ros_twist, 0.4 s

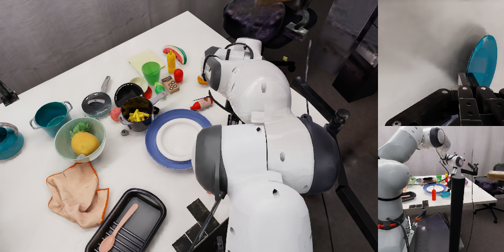R 425 -389 41, -36 43 -83, -53 63 56, 4. Camera 142 11 857, 43 -34 -83, -63 -78 -1

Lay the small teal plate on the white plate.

twist: {linear: {x: 0.001, y: -0.001, z: 0.002}, angular: {x: 0.00, y: 0.00, z: 0.00}}
gripper: {position: 0.000}
